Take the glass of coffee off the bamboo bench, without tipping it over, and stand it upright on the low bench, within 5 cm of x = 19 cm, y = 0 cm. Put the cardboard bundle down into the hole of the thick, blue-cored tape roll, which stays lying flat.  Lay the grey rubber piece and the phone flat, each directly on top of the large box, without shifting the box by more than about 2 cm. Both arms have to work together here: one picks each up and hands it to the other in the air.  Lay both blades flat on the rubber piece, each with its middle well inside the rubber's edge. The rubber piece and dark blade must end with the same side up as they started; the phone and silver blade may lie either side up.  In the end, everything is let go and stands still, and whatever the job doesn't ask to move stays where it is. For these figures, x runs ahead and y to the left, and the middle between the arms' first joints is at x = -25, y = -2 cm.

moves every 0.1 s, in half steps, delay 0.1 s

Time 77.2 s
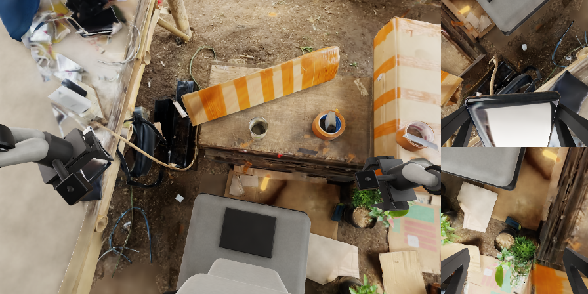C575 R584677262473595484491514599089e602569204 L419630271521597487423508436073e404546203

R436486496496504531500 L546472526484498481490
R453490497496502523500 L535474524491500485490
R453488500498502523500 L541476523491500485490
R436482504498502531500 L549472523484498481490
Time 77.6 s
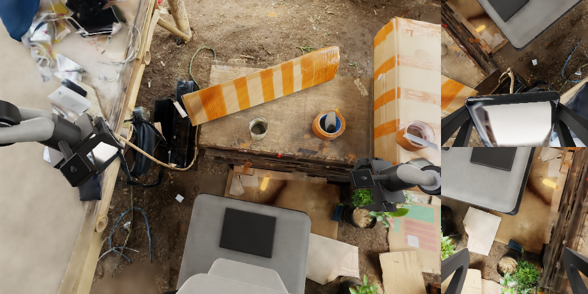C575 R575675261457589482492516598089e603570204 L427625275532592479425512435073e403547210

R452488503498500525500 L539478523489500486490
R452488503500500524500 L543480523489500486490
R440478507500504533500 L551476523484496481490
R456484506500502524500 L539478521491498485490
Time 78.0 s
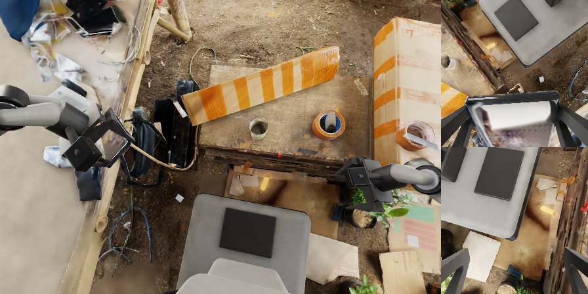C575 R564672261441579482491515598089e603571205 L436621279544585472428514432073e402548215

R459484510500502524500 L542480519491500483490
R452476513502504532500 L553476521486498480490
R461484511502502524500 L540482519489500486490
R465484509502502522500 L544482516489500484490
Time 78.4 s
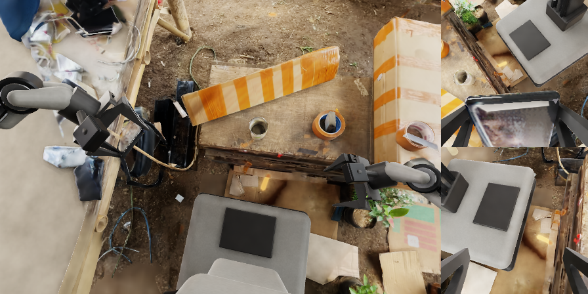C575 R555667263427566484491514599089e603574206 L445617282554577466431518430073e402550221

R460472515503506530500 L554478518486498478490
R451462523507508537500 L571474521483498475490
R455464522507508537500 L575474519483500475490
R464462525509508537500 L572476517483500475490
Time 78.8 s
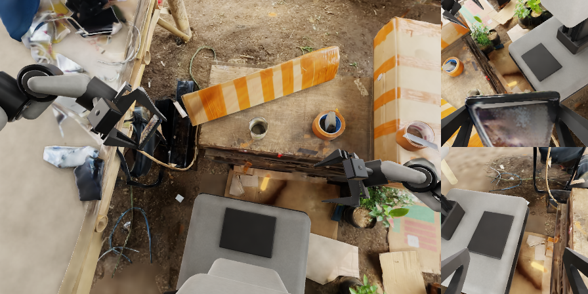C575 R547661266414550489493509599089e604577207 L456614285566564460435521426073e402553228

R469458528509510537500 L574478517483498475490
R475458529511510537500 L576480514483498475490
R479460528511510537500 L578478514483498473490
R489480518508508521500 L550484509490500481490
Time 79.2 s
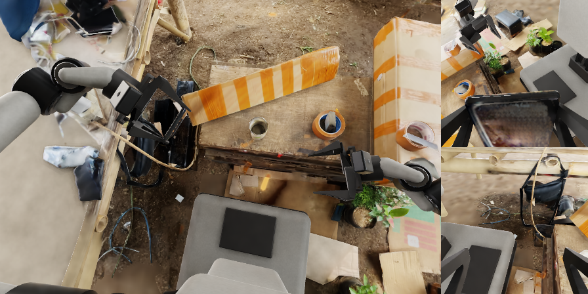C575 R541652271404526498498502600089e604582208 L470611288576547454440522423073e403556235

R493482518508508521500 L550484509491498483490
R495472525513512526500 L563480513486496478490
R496480521510510521500 L550484509489498482490
R499484518508510521500 L554488504489502482490
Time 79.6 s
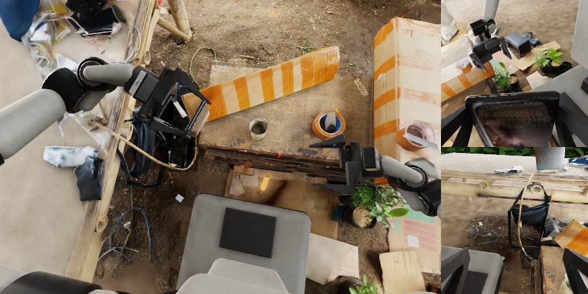C575 R540647275401511505504496600089e604587209 L481609289582533452444522420073e404560241

R507476527513514526500 L563484511488498478490
R506484519510510519500 L550484509491498483490
R507488517510512519500 L552486505489498482490e505532526
R517480525515516524500 L561482511486496478490e508540531
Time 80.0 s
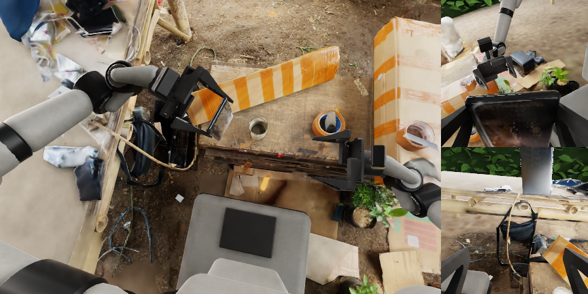C575 R541642278401496513513492599089e604591209 L491608290585520451447522418073e406565246

R514488520511512518500 L548488507489498482490
R511490518511512516500 L551490503489500482490
R519482525514518522500 L563482511485498476490
R516488519511514516500 L550482509490498481490
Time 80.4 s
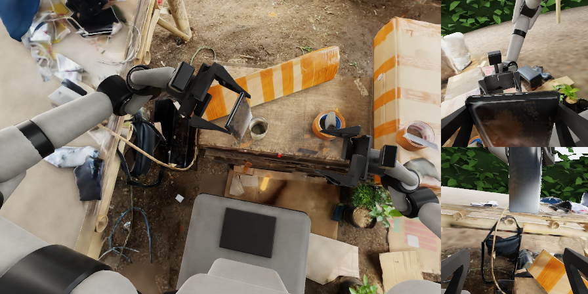C575 R544638283404481521524486596089e603596209 L501606291587505452452521415073e407571251

R501492516509510515500 L545488504491500485490
R496484521511510514500 L543484510491498483490
R496480525511512516500 L550484509489498482490
R499490516506510509500 L532488506494498487490
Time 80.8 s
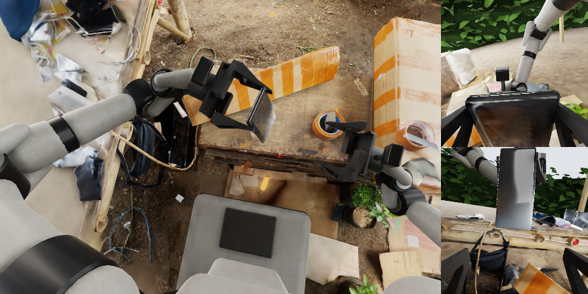C575 R544635286408470526532483593089e602601210 L510605292587492452454520413073e410577256

R490492512503506506500 L521488506496498491490
R484490511 L518486509496498491490
R479490510505502503500 L520486509498498490490
R481488510 L516488507499498492490
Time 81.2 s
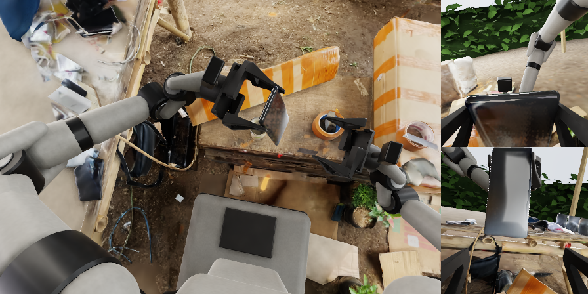C575 R543634289411467530536484592089e601603211 L515604292587485453456519412073e412580259

R483490507 L512490508499498494490
R485490505 L510490508
R487492505503502504500 L510490508499500494490
R487492505 L510488508499500494490
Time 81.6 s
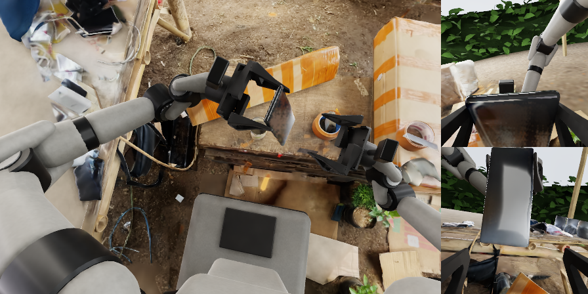C575 R541633290411465530537483591089e601603212 L517604292587483454457519412073e413582260

R485494505 L509488506
R487494505 L507490507499498496490
R491494504 L505490507
R494496501 L503492506
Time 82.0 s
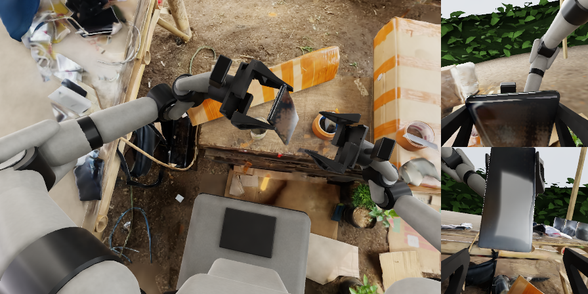C575 R540632291412464530538483591089e601603212 L518603292587481454457518412073e414583260

R494498499 L501492506
R494500499 L501492506
R496500501 L501492506
L501494504
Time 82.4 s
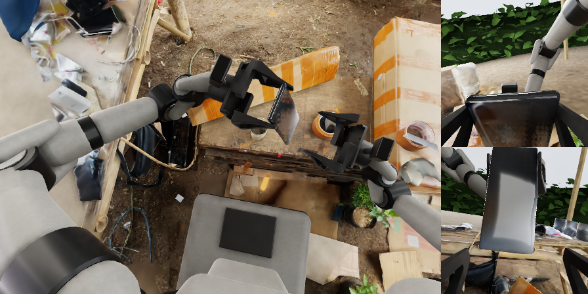C575 R539632291412464530538483591089e601603212 L518603292587480454457518411073e414583260

L501496504
L500496502
hold
hold
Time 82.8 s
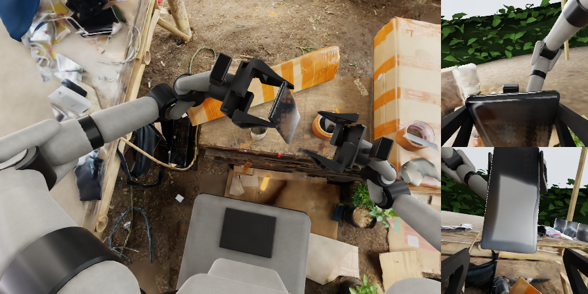C575 R539631291412464530538483591089e601604212 L519603293587480455458518411073e414583261

hold
R482494503498502502500
R469490506494502503500
R464488503495500505500
R472488505496500503500
R476492504494502503500
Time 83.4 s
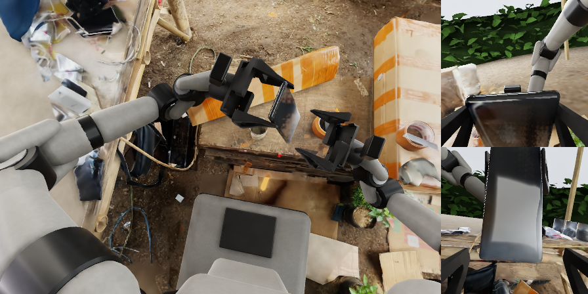C575 R534630292413463533540486591089e600604213 L519602293587480455458519411073e414583261

R478492502
R482494501
R486496503498500500500
R486496503
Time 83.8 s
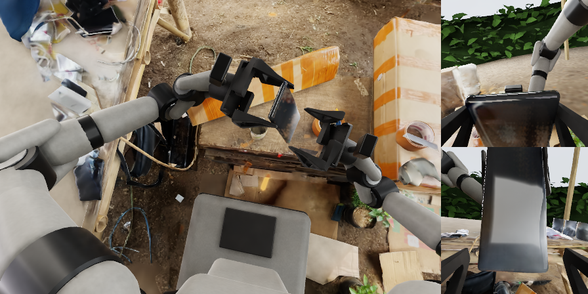C575 R531629292414463534541488590089e600603214 L519602293587480455458519411073e414583261

R486496501496500503500
R486496501
R486496501
R490496500
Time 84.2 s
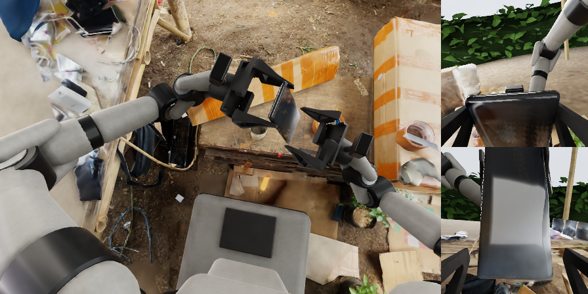C575 R528629293415462535542490590089e600604214 L519602293587480455458519411073e414583261

R494498501
hold
hold
hold
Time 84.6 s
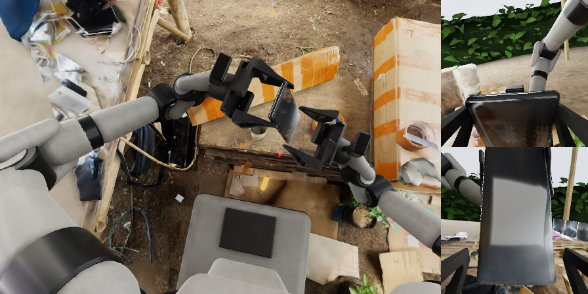C575 R527628293415462535542490590089e600604214 L519602293587480455458519411073e414583261

R500502500498500500460
R500500498498500500460
R500500498498500500460
R500500500498500500460
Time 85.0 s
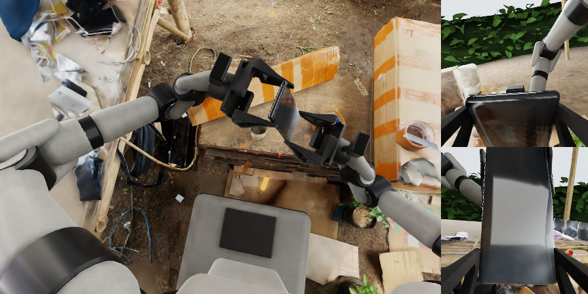C575 R527628293414462535542490590068e600604214 L519602293587480455458519411073e414583261

R500498500498500500460
R500500498498500500460
hold
hold
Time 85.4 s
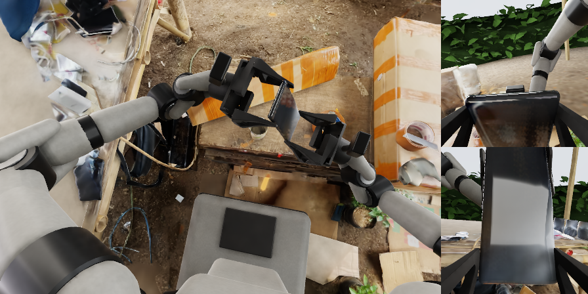C575 R527628293414463535541490590068e600603214 L519602293587480455458519411073e414583261

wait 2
L500502500500500500518
L500500500500500500518
L500500500500500500517
R505498505
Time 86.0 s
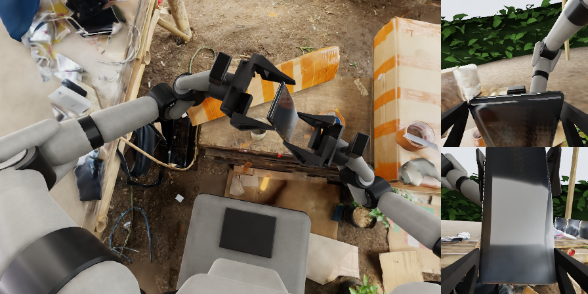C575 R526628292414462535541492591068e600603214 L519602293587479455458519411087e414583261

R505498505
R505500503
hold
hold
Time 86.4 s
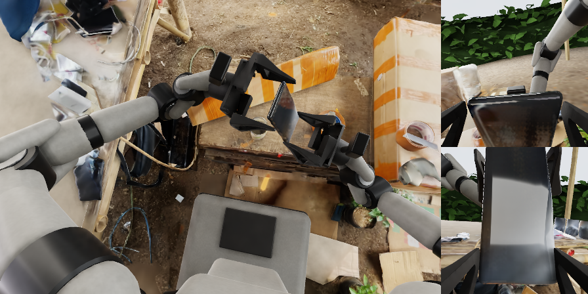C575 R527628292414462535541491591068e600603214 L519602293587480455458519411089e414583261

hold
L491504506
L481506510
R521510504 L467510518
R544520506500500498490 L455512522
R559530513495506493490 L450514528
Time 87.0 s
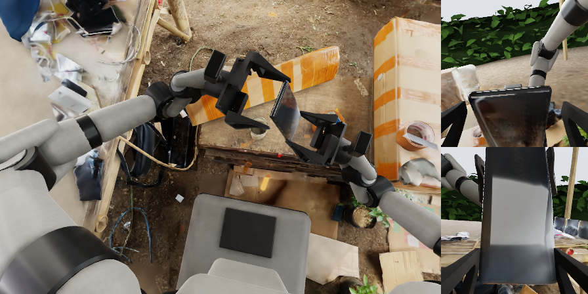C575 R529629293414463535541491591068e600603214 L515603295586480454457519412089e414583260

R559538513488508488490 L452514525
R556536516485510486490 L457512522
R555540520483512483490 L453514523
R556540526480514481490 L448514526
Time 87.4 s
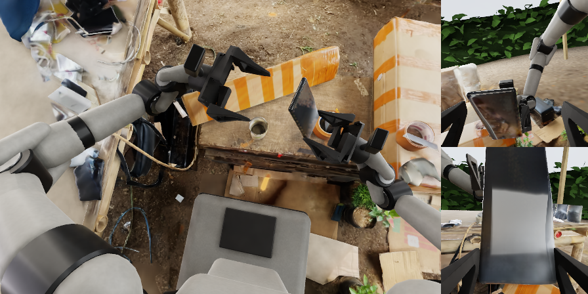C575 R540636296414472543546495589068e601601212 L507605299586480454457519412089e412584259

R543528523485512484490 L457512522
R544528520487512484490 L459512520
R549534523482512481490 L455512521
R544532518485510484490 L459512522e491518494
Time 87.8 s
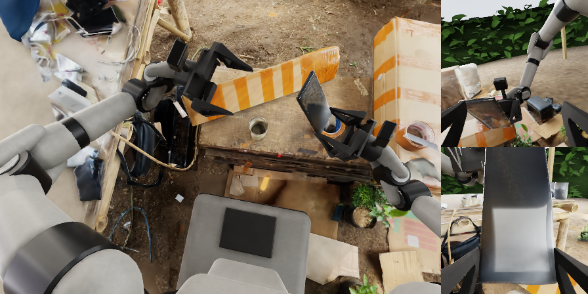C575 R550643301416487553553500585068e602597211 L499606303586480454457520412089e411585258

R547528514487510484490 L466512516e491520494
R552532515485512483490 L468516512
R552530515485512484490 L473518507
R559528511485514484490 L483510507
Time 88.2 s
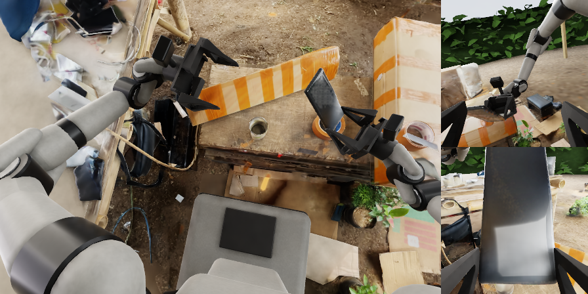C575 R559650304420502560560504580068e603594211 L492608307586480454458520412089e410588257

R561530511483514485490 L494502501
R565528510485514484490
R569526508487514486490
R568524506485514486490
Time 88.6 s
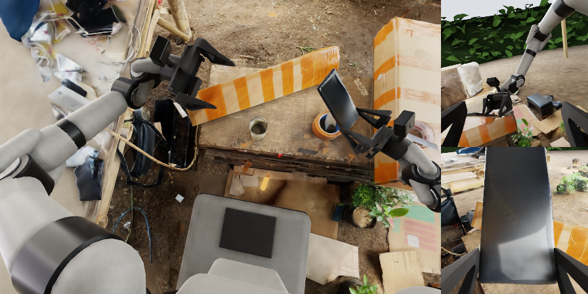C575 R570656306426516566567506574068e604591210 L491608308587480454458520411089e410588257

R576526506485516486490 L496502501e495514495
R550514505492510491490 Le495516495
R549512503493510493490 L499506496
R557518498488512492490 L501506496
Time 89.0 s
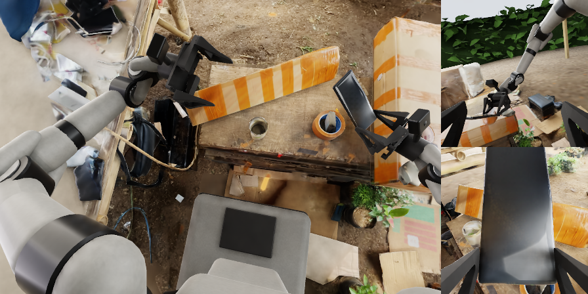C575 R582661307434527570574507567068e604589210 L490608308587479455459520411089e409589257

R577522498486516488490
R555512498492512491490
R553508498493510493490
R560512495490512492490
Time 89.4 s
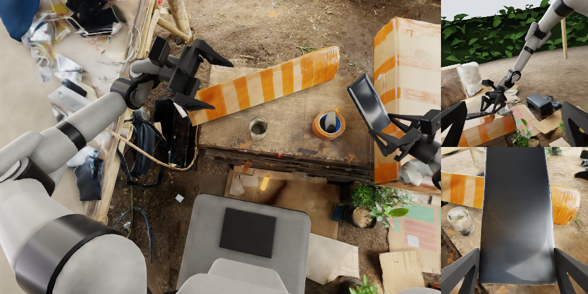C575 R593665306441536572579508560068e604588209 L491609307587479455458519411089e409590256

R578518492486516490490
R551510493491510494490 Le497514496
R551506493493510493490 Le497516496
R559510489490514492490
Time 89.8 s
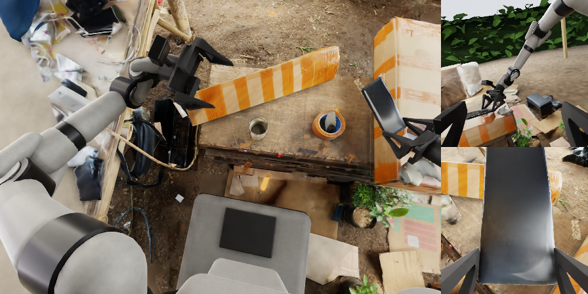C575 R604668305449545573584508554069e605587209 L491608308587480455458520411089e409591256

R579514485488518490490 L500504500
R557508489493512493490
R555504488493512493490
R560512481489514494490
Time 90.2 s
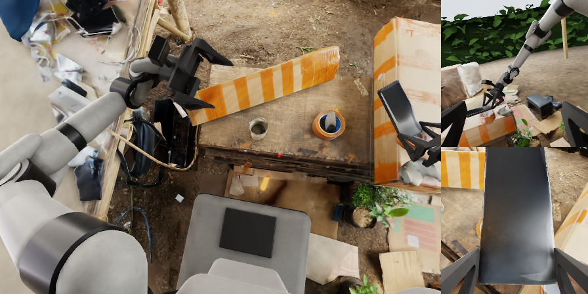C575 R615671302458551575589507546069e605586208 L491609308587479455458519411089e408591256

R577514476488518492490
R558504483493512493490
R552506482493512493490
R559510479489514494490 Le497514496
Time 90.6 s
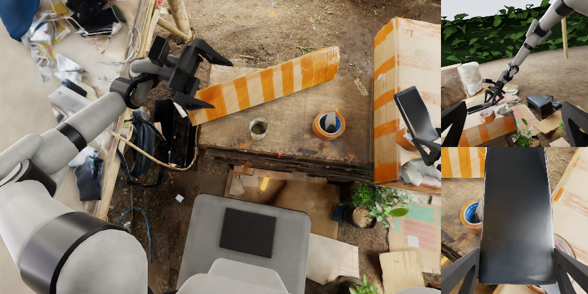C575 R626673299466558574593506537069e605585208 L490609308587480455458519411089e408592256

R576510474488518492490 Le497514496
R551506480493512495490
R547508481493512495490 L498504498
R561510477491514494490
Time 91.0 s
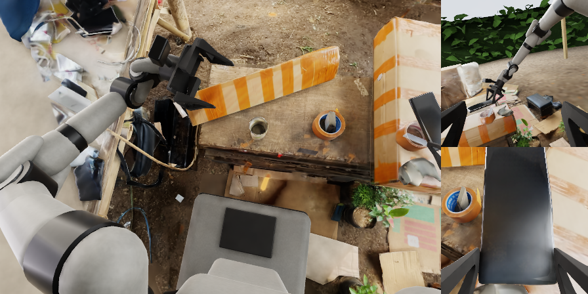C575 R636675295475564573596505529069e605585208 L491608308587479455458519411089e408593255

R576512472488518492490
R547508481491512496490
R540514485491510498490
R550520485491512496490
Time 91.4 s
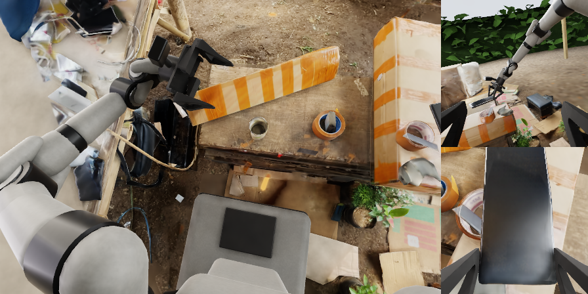C575 R649676290485569571598503518069e605586209 L490609308587479455458519411089e408593255

R549516481491512496490
R532532486493506497490 Le500514498
R522544498495504497490 Le499514496
R507560505 L502504498
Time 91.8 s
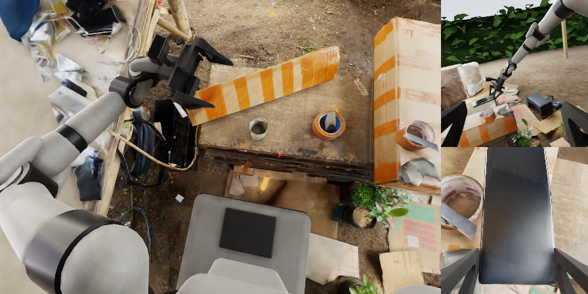C575 R659679288493572569599500510069e604590211 L490608308587480455458520411089e407594255

R491564508 L502506498
R487546506
R489538506
R496530509
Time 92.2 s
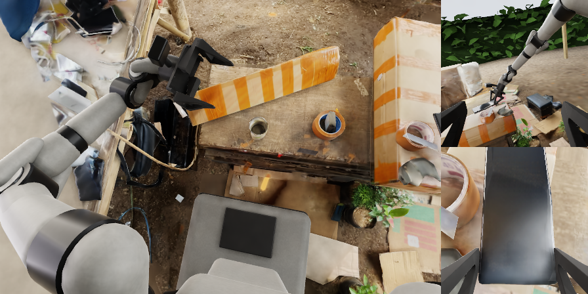C575 R659690288493574567600501509069e602600216 L491609308587480455458519411089e407595255

R501526506
R491528504
R489526506
R491522504
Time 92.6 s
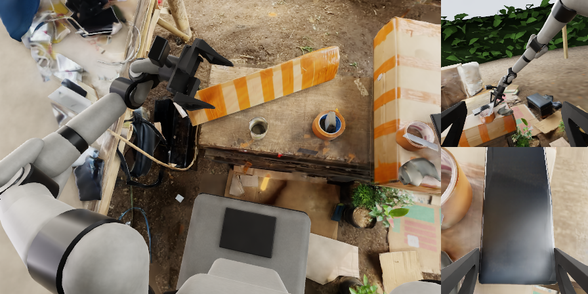C575 R660694289494574567600500509069e600605220 L490609308587480455458519411089e407595254

R494516503
R494512501 Le500512498
R494512503 Le499512496
R494512503
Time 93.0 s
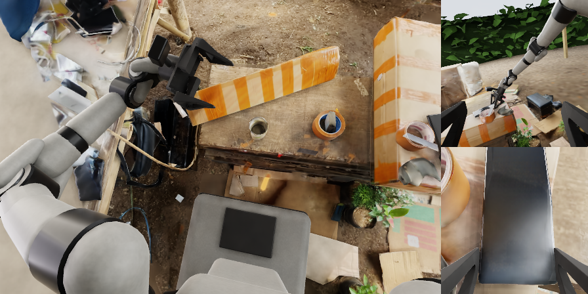C575 R660697289494573568600500509069e598608222 L491608308587480455458520411089e407596254

R494514501
R492516499
R493512497
R493508497
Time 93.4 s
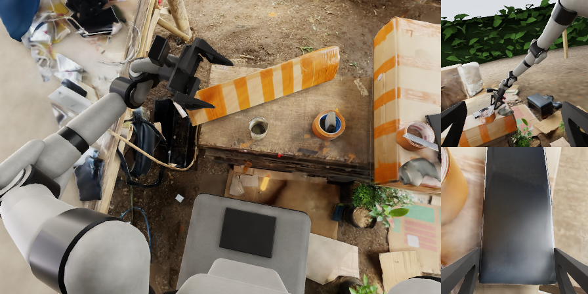C575 R660698290494573568600500509069e597610222 L491609308587480455458519411089e407596254

R495506497
R495506497
R496506499
R496506499
